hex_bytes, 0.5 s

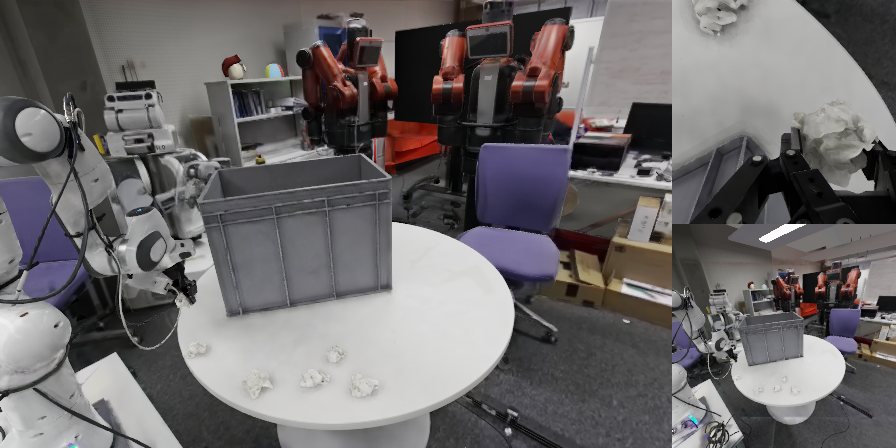R -522 631 925, 5 98 20, -93 -3 36, 44. Camera 745, -3 40 92, 100 7 0

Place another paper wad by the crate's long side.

8AF4627EB8A07924FBF68
